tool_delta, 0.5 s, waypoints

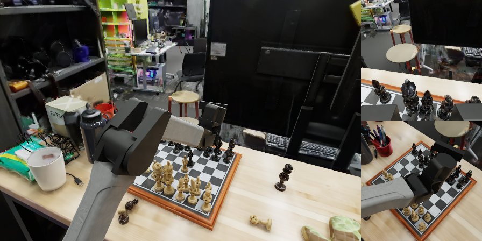R 118 459 687, 17 38 91, 98 4 -20, 21. Camera 566, 1 49 87, 100 -3 0

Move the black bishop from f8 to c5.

R515510525507506495502
